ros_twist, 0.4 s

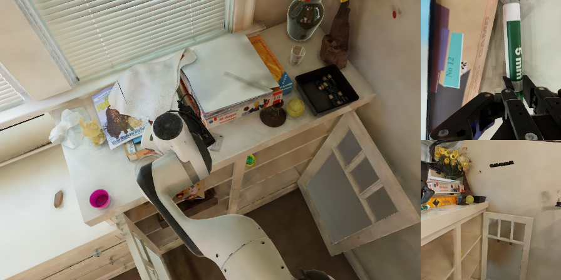R 793 268 25, 23 -2 -97, -91 -35 -21, 18. Camera 353 269 979, 44 -11 -89, -25 -97 -1

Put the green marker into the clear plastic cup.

twist: {linear: {x: -0.037, y: 0.048, z: 0.243}, angular: {x: 0.96, y: 0.03, z: -0.31}}
gripper: {position: 0.000}
